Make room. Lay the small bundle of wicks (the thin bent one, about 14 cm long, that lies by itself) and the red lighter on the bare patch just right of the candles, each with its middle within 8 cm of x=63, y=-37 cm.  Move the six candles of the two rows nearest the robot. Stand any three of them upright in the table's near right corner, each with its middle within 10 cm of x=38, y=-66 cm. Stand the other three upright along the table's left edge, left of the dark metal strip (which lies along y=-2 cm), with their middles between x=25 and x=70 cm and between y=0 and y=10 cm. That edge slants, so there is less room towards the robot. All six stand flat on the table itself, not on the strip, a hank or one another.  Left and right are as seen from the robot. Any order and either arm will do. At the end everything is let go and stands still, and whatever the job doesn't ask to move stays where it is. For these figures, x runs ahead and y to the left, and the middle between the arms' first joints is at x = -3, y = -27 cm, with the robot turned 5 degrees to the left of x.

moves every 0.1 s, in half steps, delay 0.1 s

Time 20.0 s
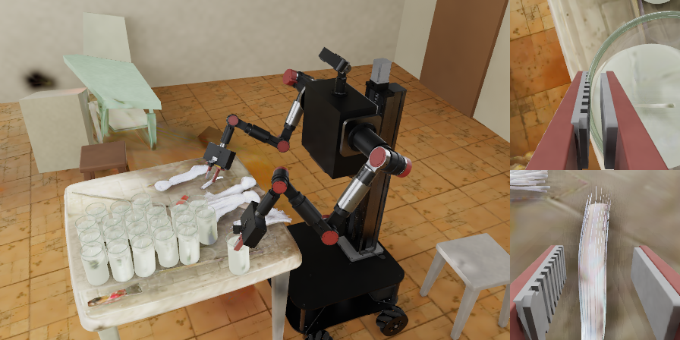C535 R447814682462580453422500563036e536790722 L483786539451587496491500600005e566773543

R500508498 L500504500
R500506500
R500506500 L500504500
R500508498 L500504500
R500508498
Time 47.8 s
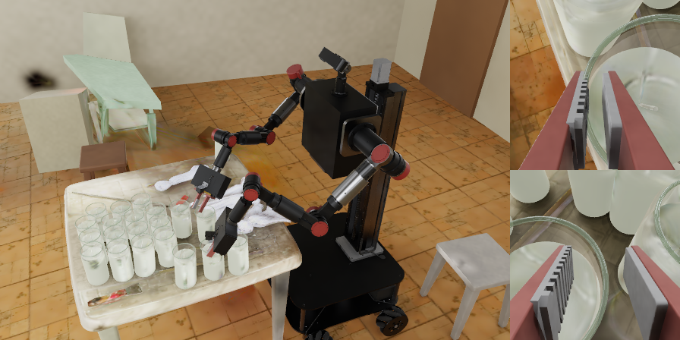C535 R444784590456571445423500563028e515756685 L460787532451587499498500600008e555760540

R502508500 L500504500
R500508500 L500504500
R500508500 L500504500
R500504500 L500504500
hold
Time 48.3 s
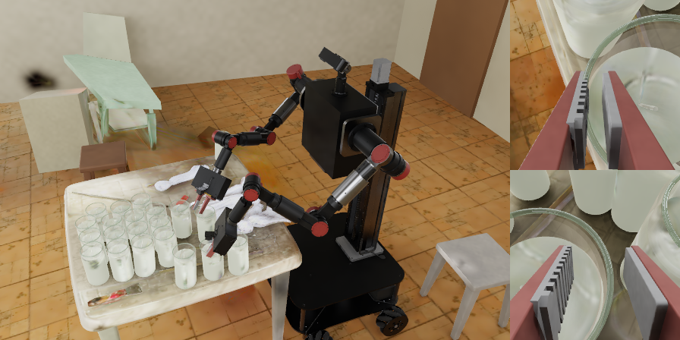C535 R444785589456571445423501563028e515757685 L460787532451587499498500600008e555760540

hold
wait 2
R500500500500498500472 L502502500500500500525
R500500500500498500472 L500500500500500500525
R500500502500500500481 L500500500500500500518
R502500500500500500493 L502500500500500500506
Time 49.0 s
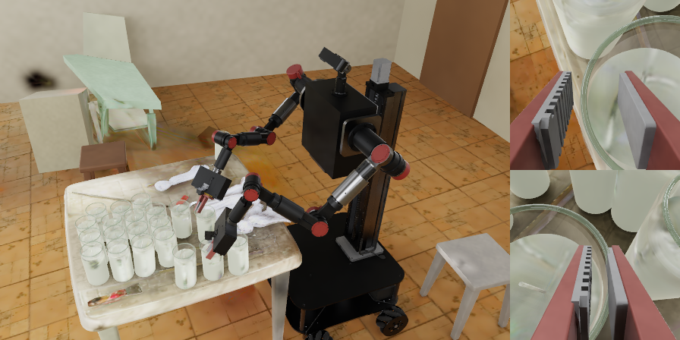C535 R444785589456571445422500562007e515757685 L460787532450587499498500600032e555760540

R501480504500500500494 L502488500
R502462508500500500494 L500478500
R505440515 L503462497
R504418520 L507452496
R507418541498486500494 L524446487
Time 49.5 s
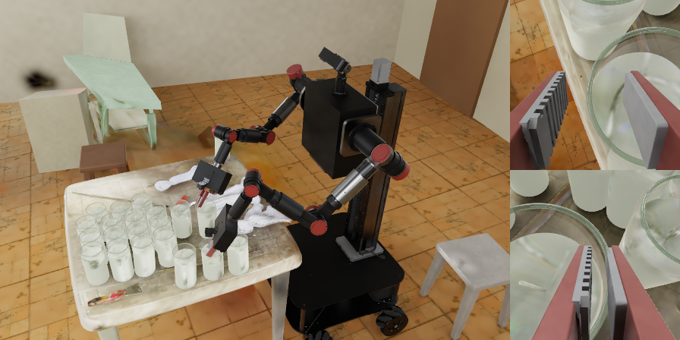C535 R445776594456572447422499563007e514756686 L461780531451587498498501600032e554758538

R512428561498472500494 L540446477
R511436575498470500494e479506523 L547446471
R511438577498470500494e474498522 L549446471
R513440577498470498494 L551446470
R513440577500468500494 L549446471
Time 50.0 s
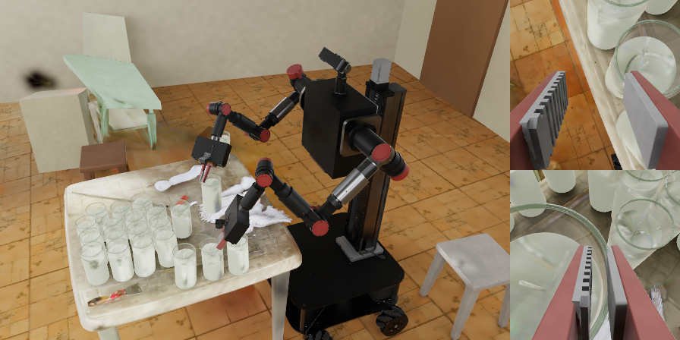C535 R450757614476572435406500535007e506754691 L474764523451587499497500600032e554754533

R508450564500474500494 L539454475
R503462551498482500494 L531466481
R502478526498490500494 L516482490
R499492506 L503496497
hold
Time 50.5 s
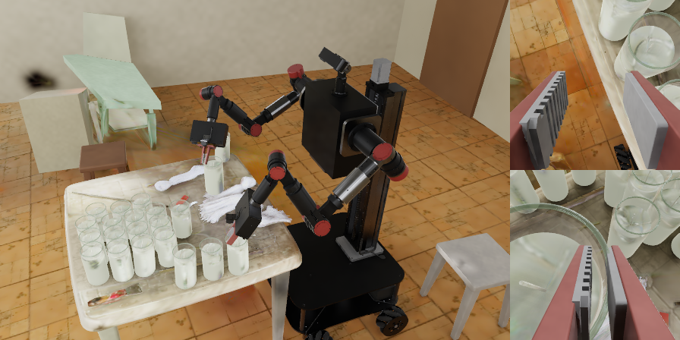C535 R450751622484572433403500524007e499754698 L479758520451587498497500600032e554751530

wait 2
R496510519500498498494e496508511
R489540572498494490494e490532539
R486576640495490485494e489562578
R491598701493486485494e493582616
R509604742494484491494e505590642
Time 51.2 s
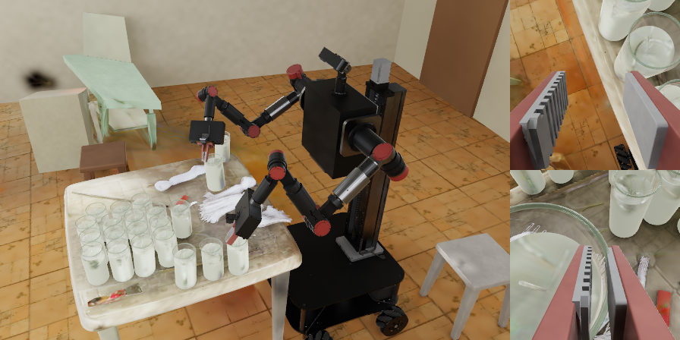C535 R449764649496570429401509515007e500762711 L479758520451587498497500600032e554751530

R536598764496484499494e523586659
R560578761500484508494e538570662
R576558731505484511494e545550648
R571536679509486512494e541530618
R548518606506492509494e529514574
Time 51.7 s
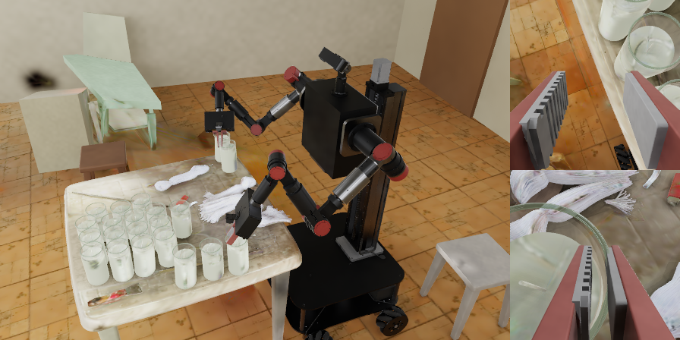C535 R465781712502571429400502498007e506778746 L479758520451587498497500600032e554751530

R519506541e513504530
R504502507
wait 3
R500502500
R500506500
R500508500
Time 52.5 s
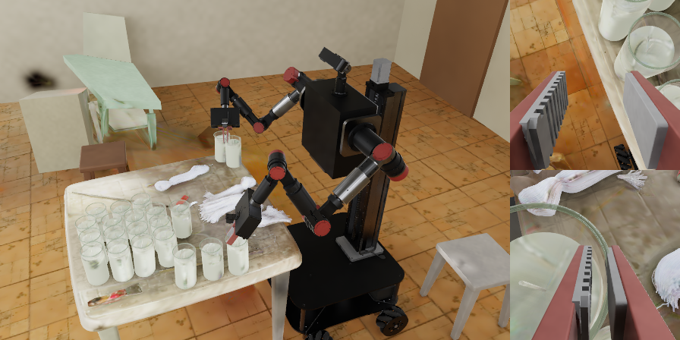C535 R466782715502571430400501498007e509780753 L479758520451587498497500600032e554751530

R500508500e509504521
R500508500e510502526
R500508502
R500508502
R500506500
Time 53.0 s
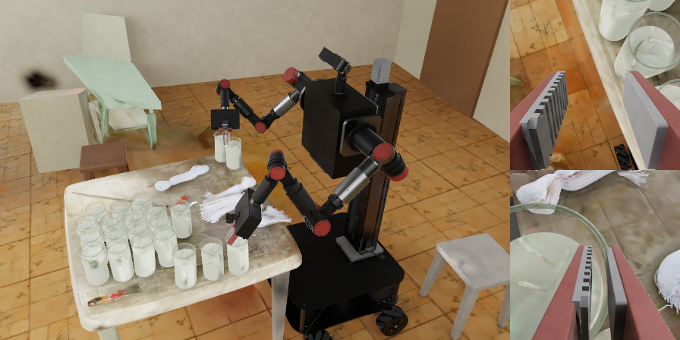C535 R467785715502571430400501497007e512781756 L479758520451587498497500600032e554751530

R500506500
R500508500e506500519
R500508500502500500494e509500523
R500504502
hold
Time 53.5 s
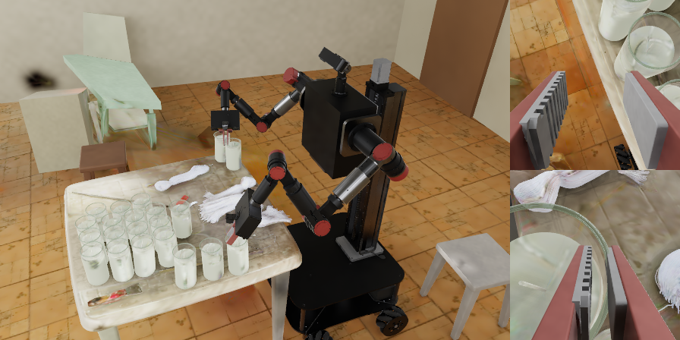C535 R466785715502571430400500498007e513781758 L479758520451587498497500600032e554751530

hold
hold
R500500500500500500522
R500500500500500500522
R500484500500500500516
R500466498
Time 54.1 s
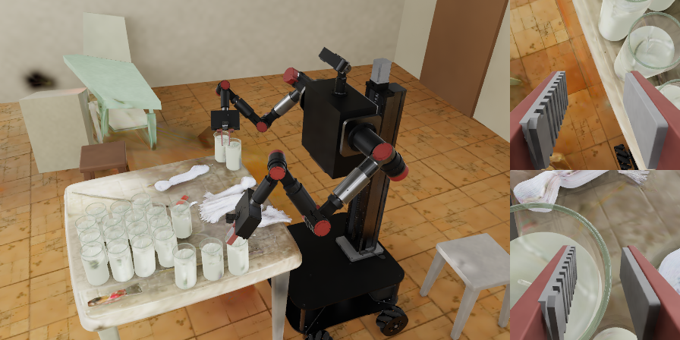C535 R466785715502571430400501498028e511780757 L479758520451587498497500600032e554751530

R492444483500502500500
R487432470498506500500e454470488
R479430453498508502500e455470483
R475434444498510502500
R479444451498510502500
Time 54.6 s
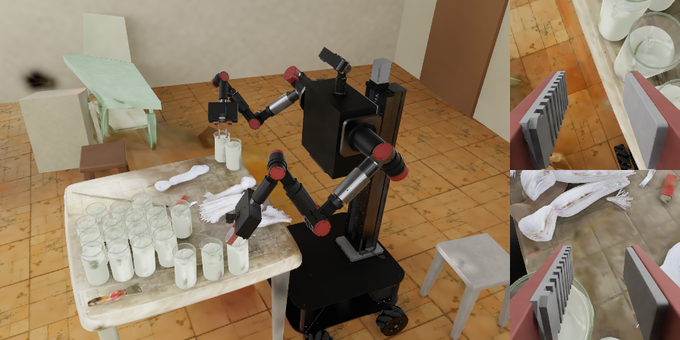C535 R462767705497570429400501506028e501774753 L479758520451587498497500600032e554751530

R485456462498506502500
R492478481
R497494495e499498506
Re502502510
hold
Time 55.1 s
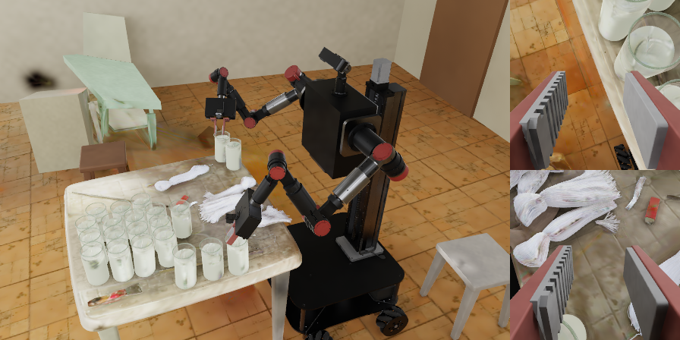C535 R460762701494570429400499507028e497771749 L479758520451587498497500600032e554751530

hold
R495500495498502498500e501502496
R481500478495508495500e499502488
R461500455492514492500e498500474
R444502435491520488500e497500460
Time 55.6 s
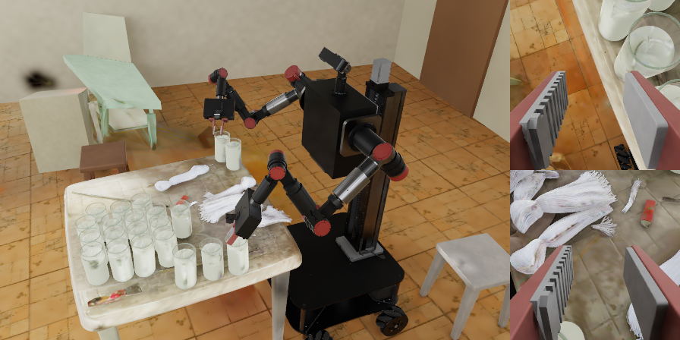C535 R454763695492567427401505515028e497771744 L479758520451587498497500600032e554751530

R430506417490526484500e497498448
R419512401490530484500e498496437
R412520390490534484500e501494430
R412528380494534483500e503492423
R418536373497534484500e505486419
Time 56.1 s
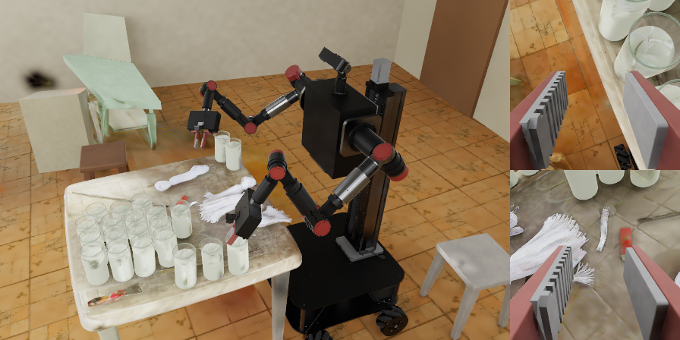C535 R432768667479564426413522544028e497769728 L479758520451587498497500600032e554751530

R426540369500534490500e510484416
R436542369505532495500e514480417
R448540368508528500500e516476416
R461534369508524507500e521474420
R474524375507520513500e525476427
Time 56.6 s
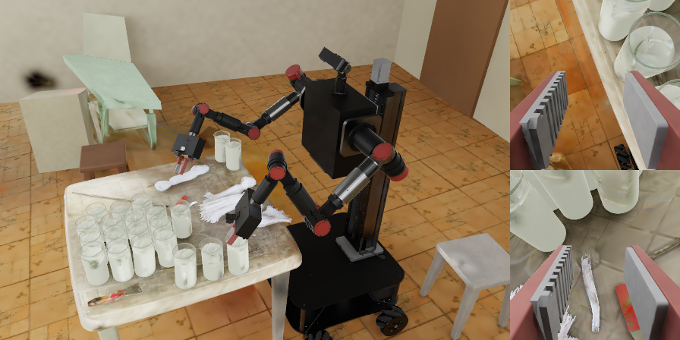C535 R417779637462567437428521566028e501764709 L479758520451587498497500600032e554751530

R486514380508516517500e526474433
R496504388509510521500e525474439
R504494397505506521500e525476447
R511488410502504520500e525480456
R513486428502502518500e521482465
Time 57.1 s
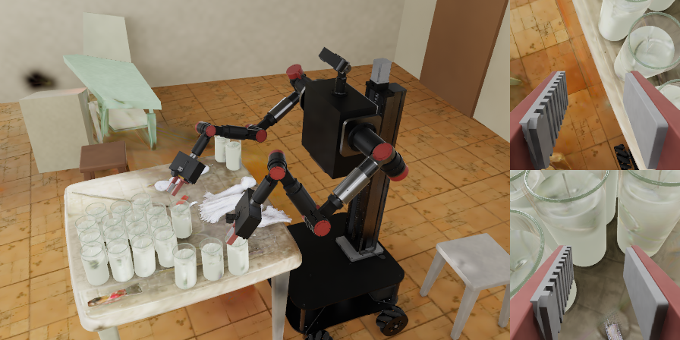C535 R416779607444562445433504574028e507758694 L479758520451587498497500600032e554751530

R513486446501500514500e515486474
R507492468502498508500e509492486
R503496487e503496495
hold
hold
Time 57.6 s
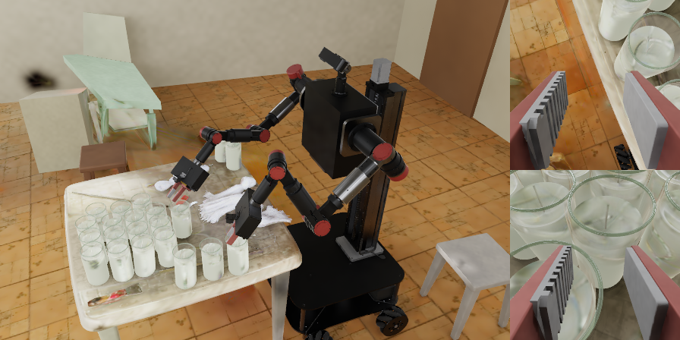C535 R417778601441560445432500573028e509756690 L479758520451587498497500600032e554751530

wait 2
R500506500
R500512500
R500514498
R500514498
R500510500
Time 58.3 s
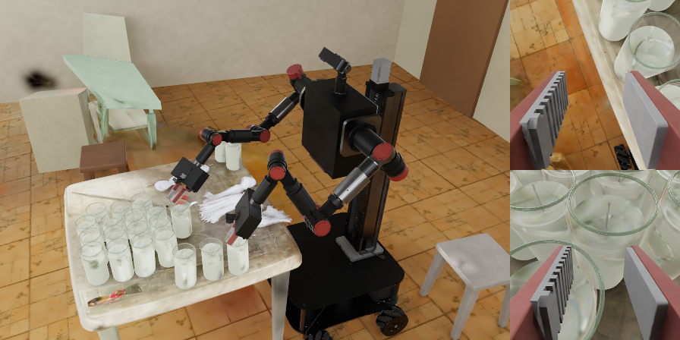C535 R417780601441559445432500573028e509757690 L479758520451587498497500600032e554751530

R500510500
R500510500
R500506500
R498506500
R498508500500502502500e511502493
